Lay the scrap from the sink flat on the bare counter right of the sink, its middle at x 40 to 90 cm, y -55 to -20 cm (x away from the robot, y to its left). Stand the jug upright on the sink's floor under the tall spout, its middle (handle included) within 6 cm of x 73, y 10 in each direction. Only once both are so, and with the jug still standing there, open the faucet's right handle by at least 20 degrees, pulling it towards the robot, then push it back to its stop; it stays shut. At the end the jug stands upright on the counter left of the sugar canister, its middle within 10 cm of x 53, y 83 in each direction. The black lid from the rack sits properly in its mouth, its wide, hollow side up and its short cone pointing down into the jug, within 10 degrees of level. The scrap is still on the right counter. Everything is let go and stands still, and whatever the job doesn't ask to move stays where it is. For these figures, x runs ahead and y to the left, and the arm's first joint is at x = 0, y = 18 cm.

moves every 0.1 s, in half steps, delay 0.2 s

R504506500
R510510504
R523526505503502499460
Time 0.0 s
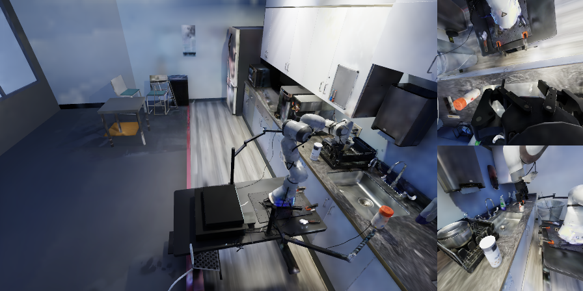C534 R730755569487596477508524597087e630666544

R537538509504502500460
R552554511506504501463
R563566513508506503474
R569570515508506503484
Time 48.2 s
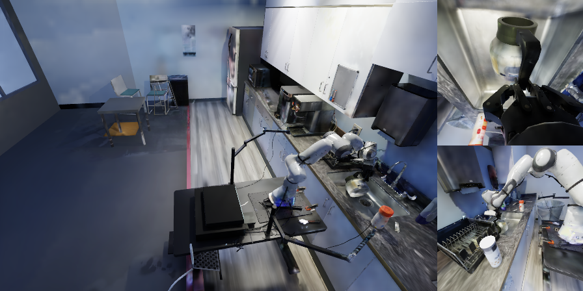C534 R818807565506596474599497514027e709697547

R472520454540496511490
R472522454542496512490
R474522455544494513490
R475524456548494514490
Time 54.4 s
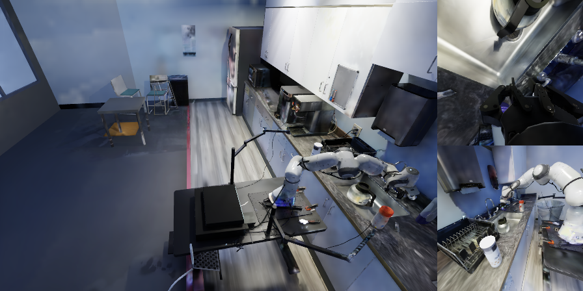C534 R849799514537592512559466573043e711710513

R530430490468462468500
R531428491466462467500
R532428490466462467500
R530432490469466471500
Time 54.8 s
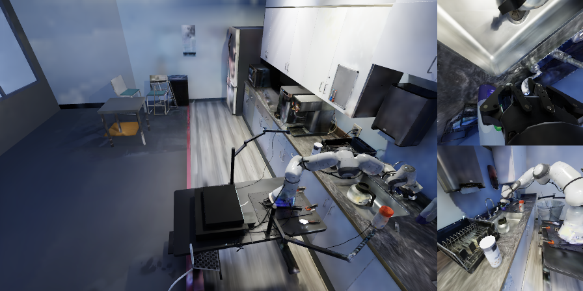C534 R856793512551586507542468585043e710709513

R527438491472468473500
R519450496477474481500
R513460499482480484500
R505470503488486493500
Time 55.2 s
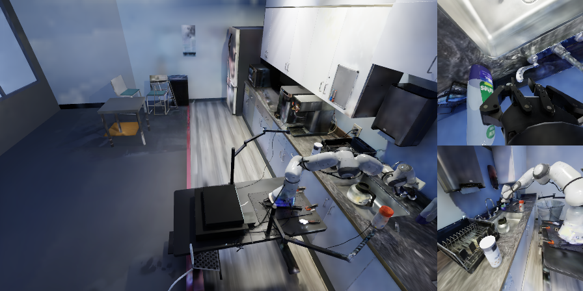C534 R862786510562578504525475594043e710710513

R500474504492490495500
R496476502494492499500
R495476504496494500500
R493478503496494500500
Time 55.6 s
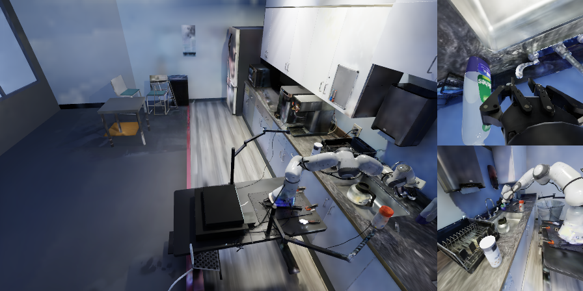C534 R863785510565576504520478595043e710710512

R493478503496494500500
R493478503
R493480503
R493486503
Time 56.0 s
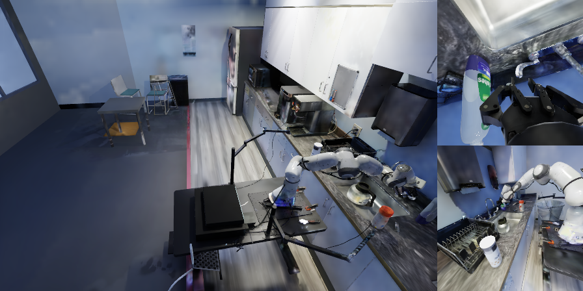C534 R864784510565576504518479596043e710710512

R491494504
R489502503
R490506501
R493506500
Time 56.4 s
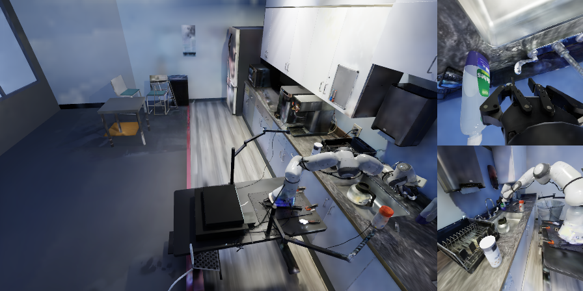C534 R863782511566575504517480596043e709709512

R496504500
hold
hold
hold
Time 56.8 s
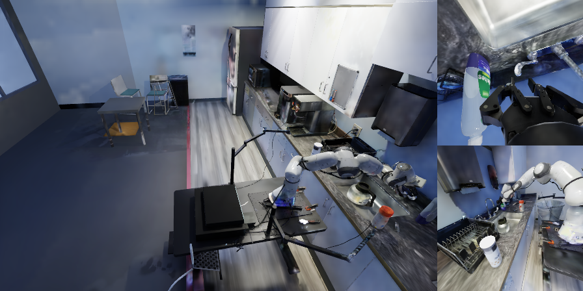C534 R863783511565576504518480596043e709708512

hold
hold
R507500500498498499460
R510502499494494499460
R522504499485484498460
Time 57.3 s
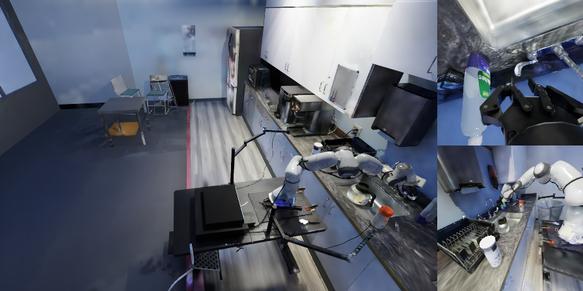C534 R863782511565576504517480596040e709708512

R533504497478474498470
R547508496473470497480
R561510496472468496490
R575520497479474496500
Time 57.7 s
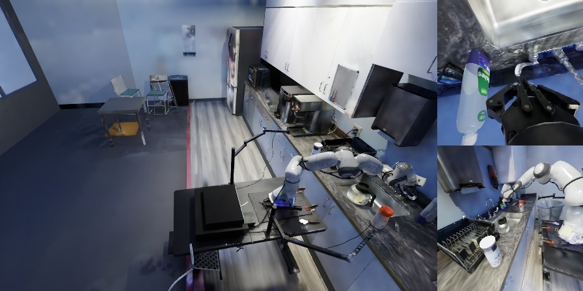C534 R863782511564577503508490599000e710710512

R584528501484482495500
R587536500492490495500
R585542499497494493500
R570550497499498494500
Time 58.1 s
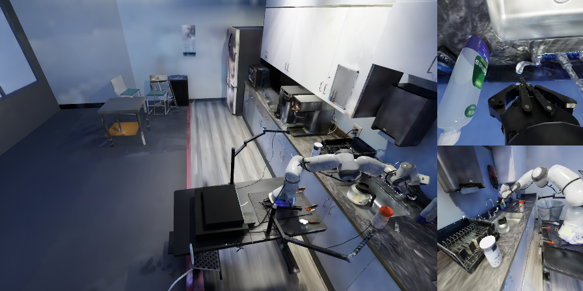C534 R870784511563578503496499600000e714717514

R558556494499500494500
R539554494499502494500
R526550493499504494500
R509536494499508494500
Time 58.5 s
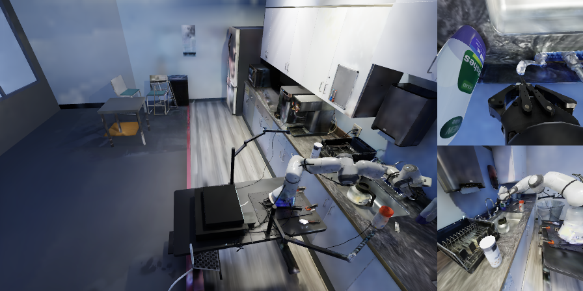C534 R876790512563578504495499600000e719728517

R494522494497512493500
R480518497498518496500
R466516502497520498500
R455514507497520501500
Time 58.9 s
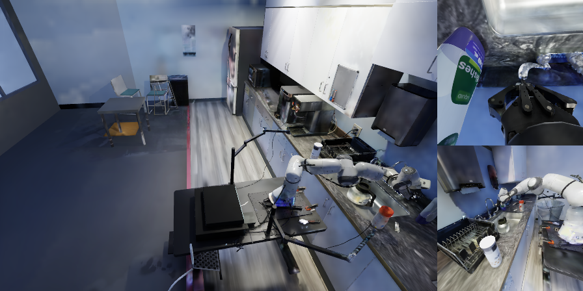C534 R877793511565576502499499600000e720729518

R453514508497518501500
R457512509499516502500
R461512509499512502500
R464512508499512502500
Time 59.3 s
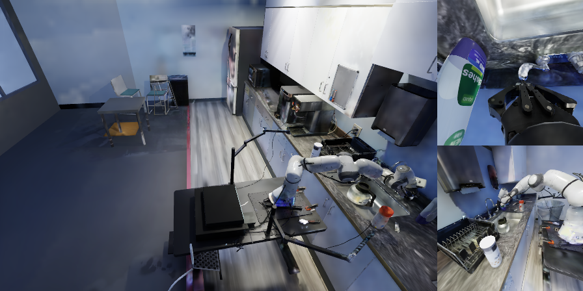C534 R872793512565576495508499600000e718722519

R469512509498510499500
R471512508498510499500
R473512509498510499500
R476512508498508499500
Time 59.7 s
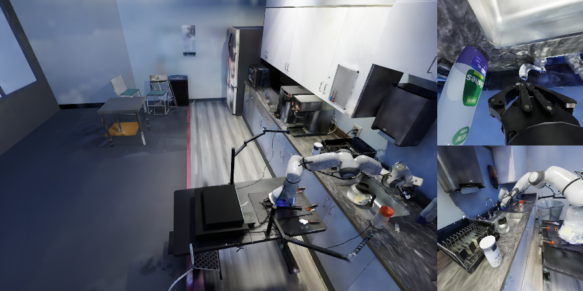C534 R869793514564576493512499599000e717717520

R481512507498506499500
R485512505
R491512504
R492512505
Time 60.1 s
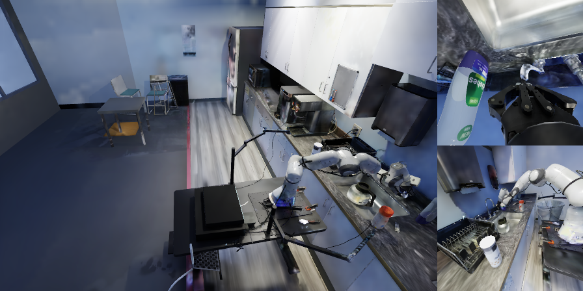C534 R867793514564576491516499599000e716714521

R494510506
R497508508
R498506511
R501504510
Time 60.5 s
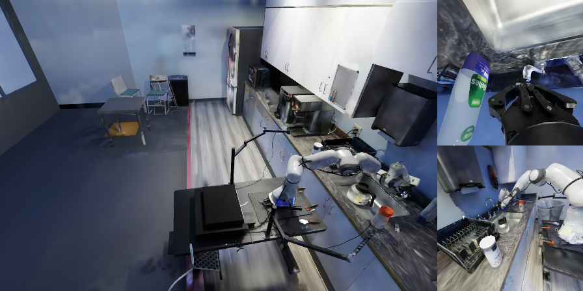C534 R866794513564576490516500599000e716714522

R502502508
R502500504
hold
hold
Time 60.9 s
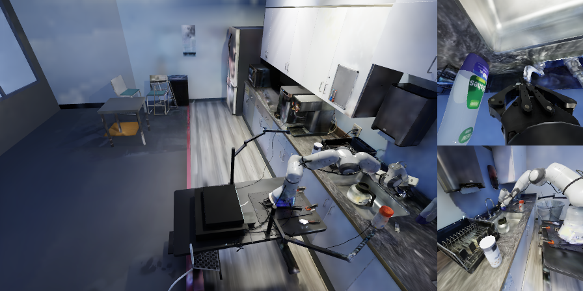C534 R866795515564576490516500599000e716713522

hold
R503490499
R504484498
R502466497
R502450497
R487450509
R473456521
R452476539
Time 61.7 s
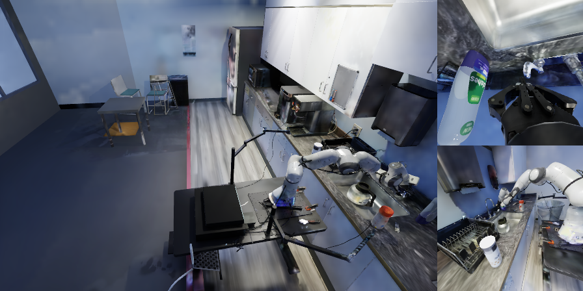C534 R866789515566575489516500599000e714710523

R438490551
R435504551
R436512545501502503500
R451526529
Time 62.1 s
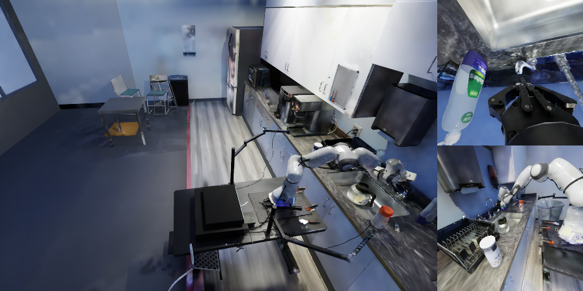C534 R861788522565575490516499599000e712705525

R467536515
R484540499
R498540492
R512526481498496499500
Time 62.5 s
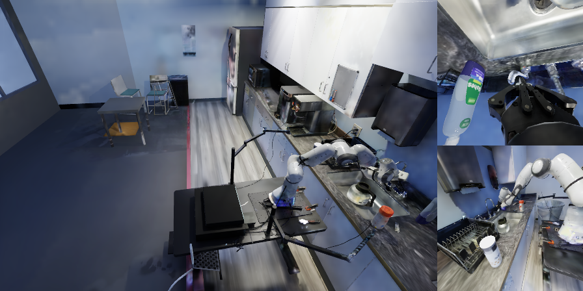C534 R854794525564577490517499599000e710701528

R523516474499492497500
R531508470499488497500
R541502464499484497500
R548500464500484496500
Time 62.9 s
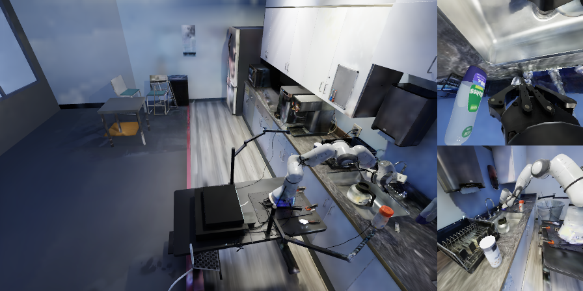C534 R853797522563577490516500599000e710702526

R554500466502484497500
R558500468502486497500
R560502469503486499500
R563500471503486499500
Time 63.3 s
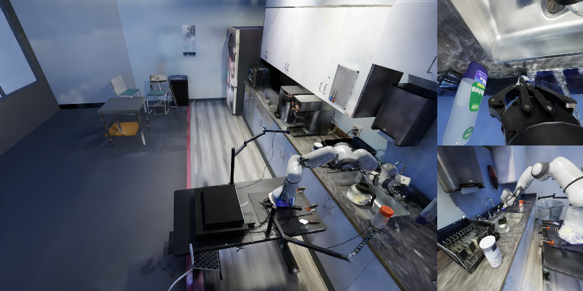C534 R856797517564576494508501600000e711706520

R567500471503486499500
R566498473504488498500
R564498474504490498500
R552498478504494498500
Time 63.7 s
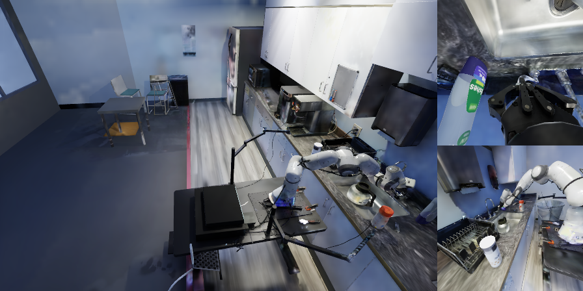C534 R860797515564577498502501600000e712711516

R546498479504496498500
R543498480504496498500
R540498480504494500500
R540498478504494500500
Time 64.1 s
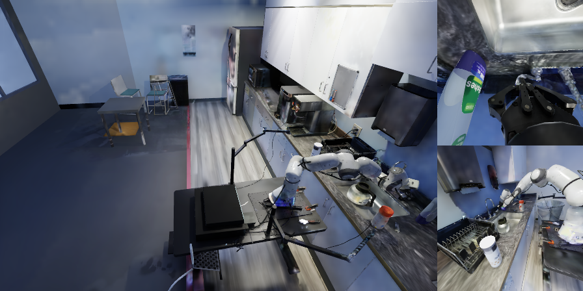C534 R864798514565576499499502600000e714716514

R540498478504494500500
R538498477506496499500
R534498479506496499500
R532498480
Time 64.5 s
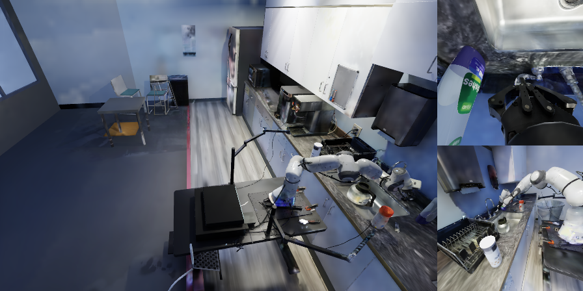C534 R867798513564577501496502600000e715719514

R526498481
R522498480
R518498483
R516498482
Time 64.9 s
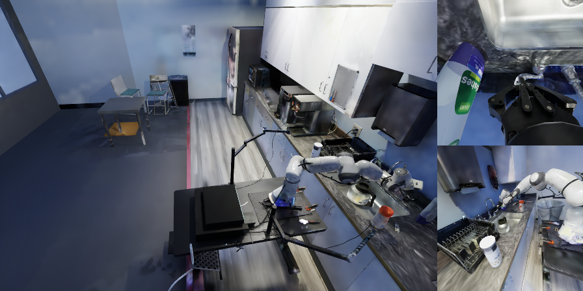C534 R869798513564576502495502600000e716722514

R515496483
R516494482
R513492482
R515488483
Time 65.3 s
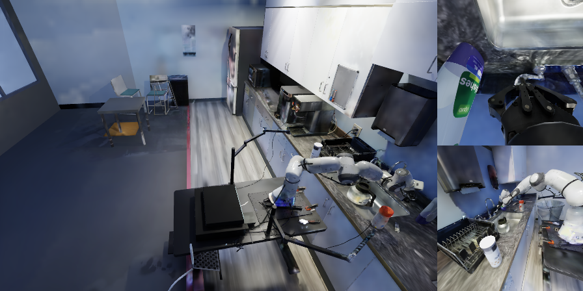C534 R869799513563577504495499600000e717723513

R515488483
R515488483499502494500
R515488483499502494500
R515488483499502494500
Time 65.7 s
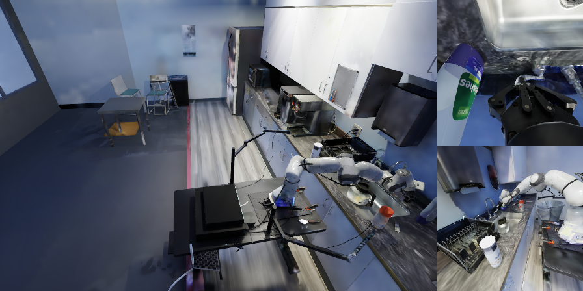C534 R869799513563578504494499600000e716723513

R508484484499502494500
R501482484499502494500
R483472485499502494500
R465464485499502494500
R438456490500504496537
R412452497500508500537
R392458510501514506534
R380464519503520511524
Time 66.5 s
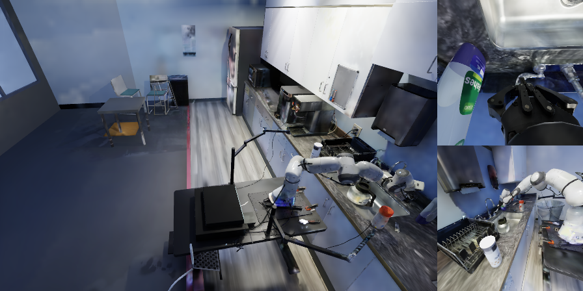C534 R867796512565576504495498600012e714718512

R371474521503526514515
R368478519505532515505
R367480516505534515500
R369478517505536515500
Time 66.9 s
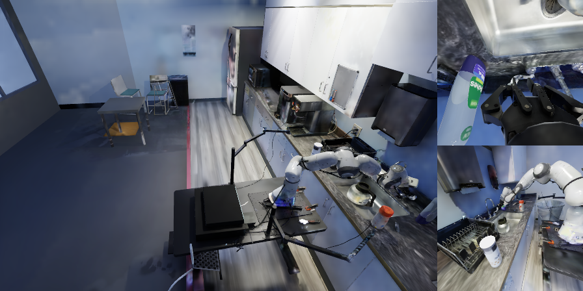C534 R854793517561579502504494600037e708705514

R376480524505538515500
R383482528507540516500
R393490539507546519500
R402496547511550521500
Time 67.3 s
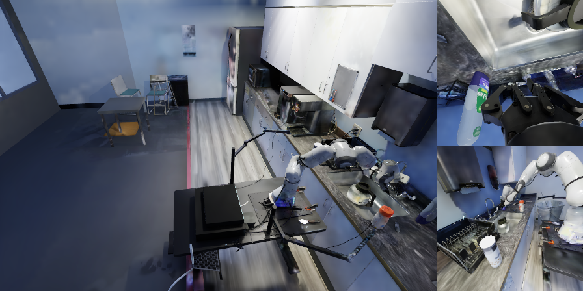C534 R841792523554584496519492598036e702694521

R412500554511554524500
R419502558512554522500
R425502557512554522500
R428504554511556521500
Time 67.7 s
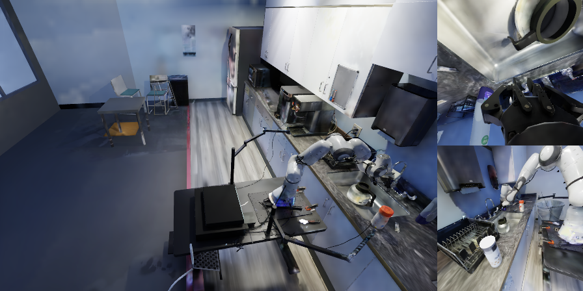C534 R831795534542590491542489590036e699688530

R432504552510556522500
R435504551510556522500
R440504543511556521500
R450502535511556521500
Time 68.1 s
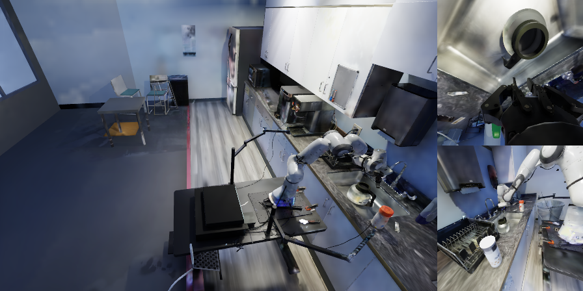C534 R821799547526596489566491574036e699686536

R455504524511556521500
R459506517511556521500
R464510513511554521500
R468514513511554521500
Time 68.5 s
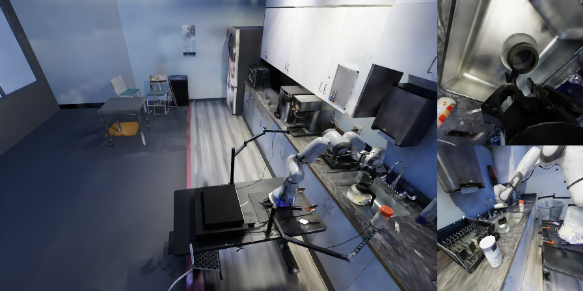C534 R814800553513599490582495558036e699686539

R471516513510552518500
R478514510508548517500
R481510507507542516500
R491504499504530509500
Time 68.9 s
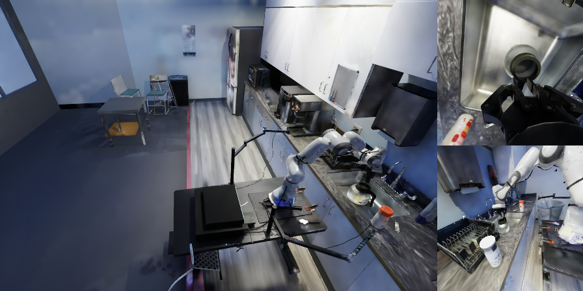C534 R808803558501600495593501537036e700688540

R495500497502526508500
R493500496502526508500
R490500496502526508500
R490500496502526508500
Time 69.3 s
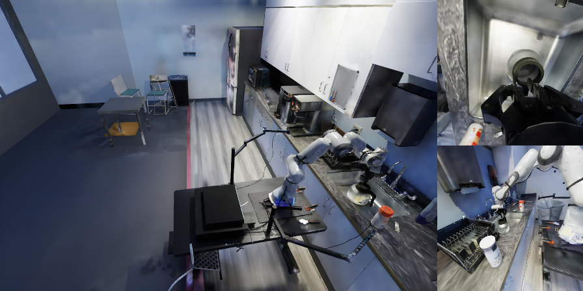C534 R806805560495600499596505527036e702689540

R492500497500524507500
R493500496500522507500
R497498493500518504500
R500496488498514503500
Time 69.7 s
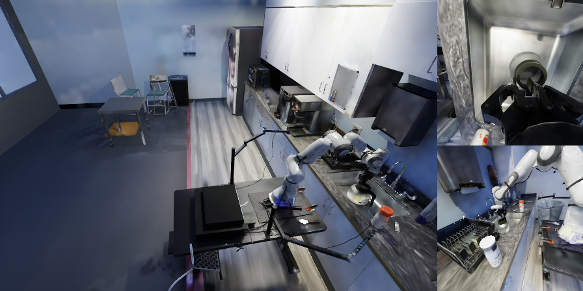C534 R804806561491600502598509518036e703690540

R501494487497512501500
R502494485497510501500
R502492485497510501500
R502492485497510501500
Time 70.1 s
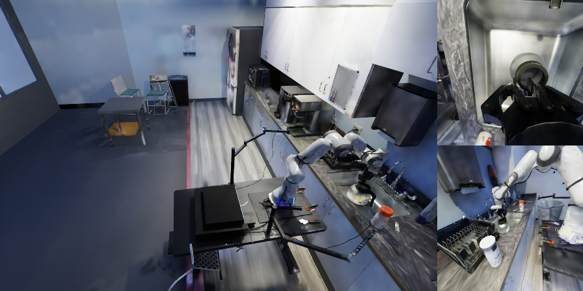C534 R804806562490599502598509517036e703690540

R501494487497508501500
R500494493
R499496497
R497496501
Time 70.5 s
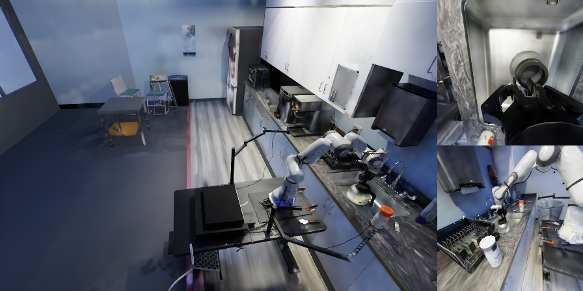C534 R805806560490599502599510513036e703690541

hold
hold
hold
hold
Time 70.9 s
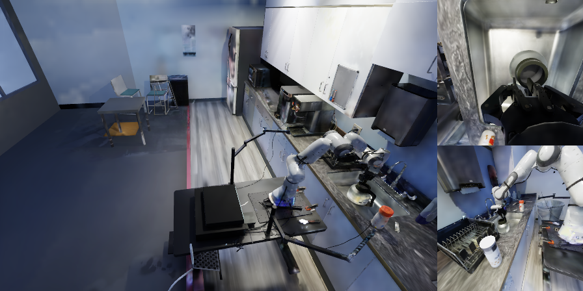C534 R805806560490599502599510512036e703690541

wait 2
R497506498
R497516498
R496536500
R493552500
R497550501
R503554502
R505552503
R507550504
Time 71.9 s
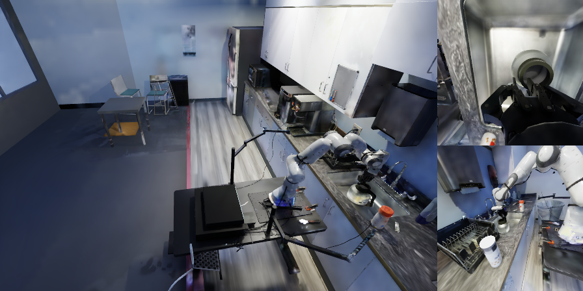C534 R803811560488599502599512512036e704692541

R505544503
R508540503
R506536501
R509534501
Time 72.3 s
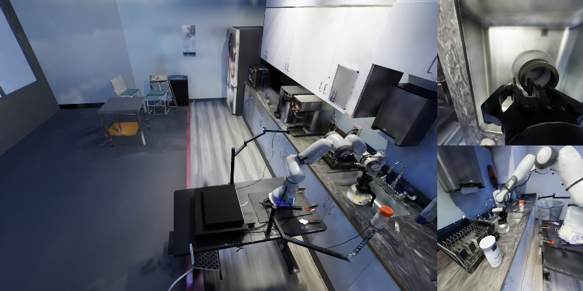C534 R802815560487599502599512512036e706693541

R506534501
R506532501
R506530501
R509526501
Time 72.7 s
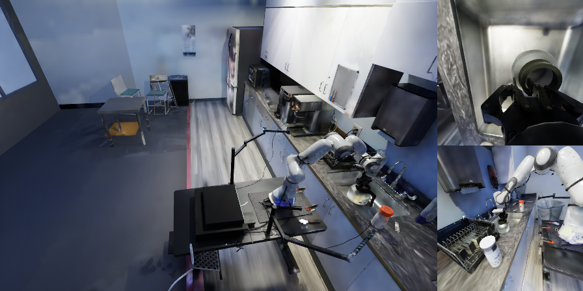C534 R802818560487599502599512512036e706694541

R509522501
R509518501
R509516501
R509516501500498496463
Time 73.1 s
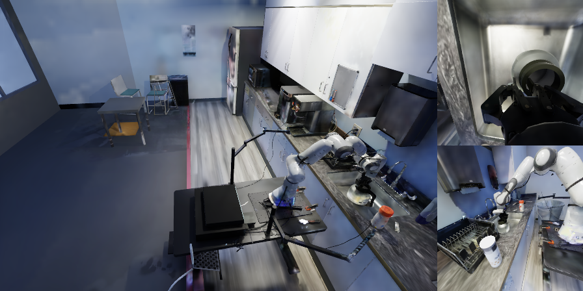C534 R802819560487599502599512512036e707694541

R509516501500498496463
R507516500500498496467
R504512500499498497477
R499508497500498500485
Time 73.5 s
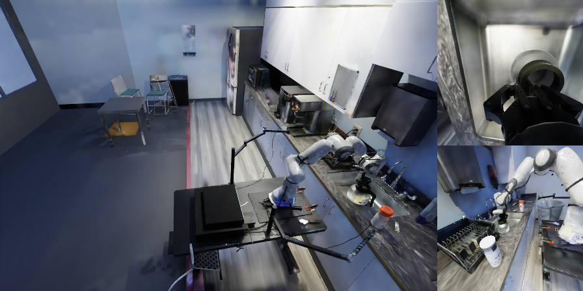C534 R803820560489599503599510512014e707695541

R499508497500498500485
R499508497500498500485
R499508497
R499508497
R499508497
R499508497
R499508497
R499502497
R498496499
R496480500498498499490
R494464501
R490440505497496498490
R486416510497496498490
R479392518497494498490
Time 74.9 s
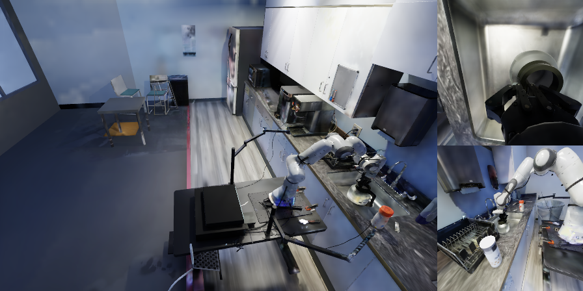C534 R803820561489599502599510512014e707694541

R476370523497492498490
R470358526497492498490
R466354528498490499490
R461356528498490499490
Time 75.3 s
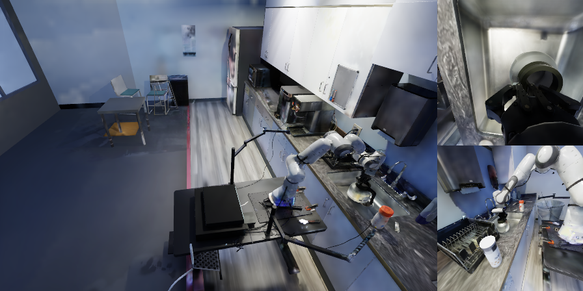C534 R801811563490600501598510515014e703690542

R461358528500490500490
R461362528500490500490
R460364529502490501490
R459364531502490501490
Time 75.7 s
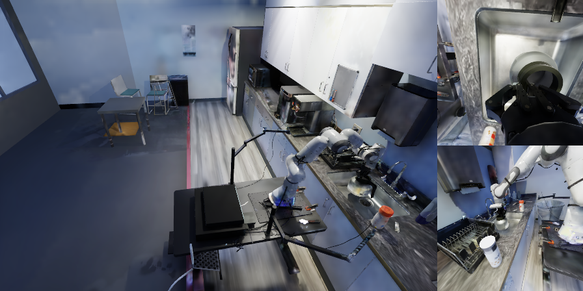C534 R798797567491600499598509519014e696684544

R458364533504488500490
R456364536504486500490
R456364536504484500490
R453366537504480500490
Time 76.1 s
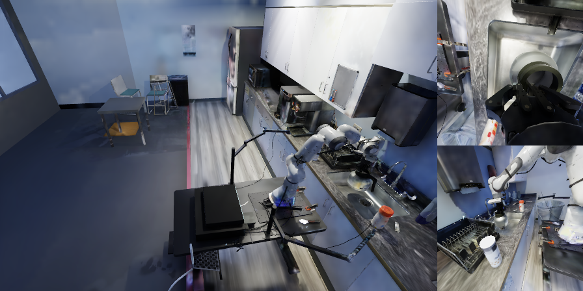C534 R794784571491600498597510524014e690679545

R452366539504480500490
R454368540504478500490
R454366540504478500490
R456366541504478500490
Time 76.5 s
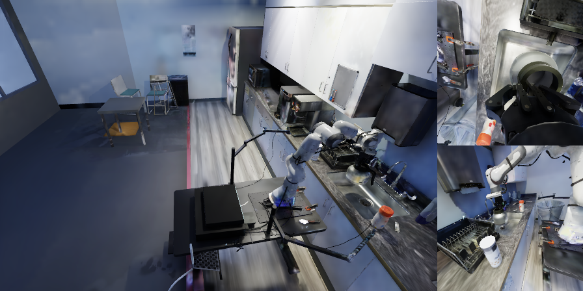C534 R789771576490599496594510533014e683675547

R457364542504478500490
R458364540504478500490
R458364540506478499490
R458366540507476500490
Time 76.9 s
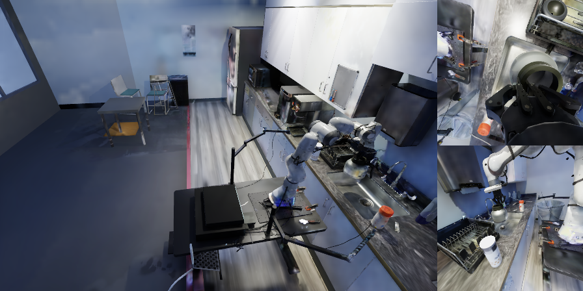C534 R784758580490599495590511542014e677672548

R458366540507476500490
R457372546506476501490
R457380551504476500490
R457398565506474499490
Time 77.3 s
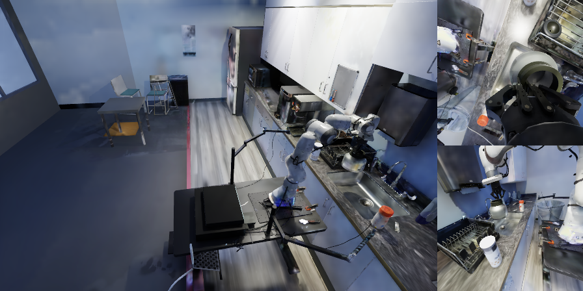C534 R779746585491599494585511552014e672670549

R455414576506472499490
R454432585507470500490
R451442590507468500490
R453448591506468499490
